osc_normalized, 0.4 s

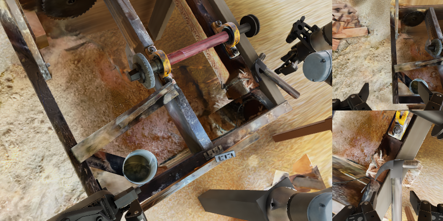R 447 -488 102, 3 5 -100, 45 -89 -3, 64. L 375 312 428, 48 2 -87, 1 -100 -2, 88. Camera 393 278 866, 11 -35 -93, -48 -84 25

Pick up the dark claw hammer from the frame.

[-0.002, -0.003, -0.006, 0.001, 0.003, 0.000, -0.41, 0.000, 0.000, 0.000, 0.000, 0.000, 0.000, -1.00]
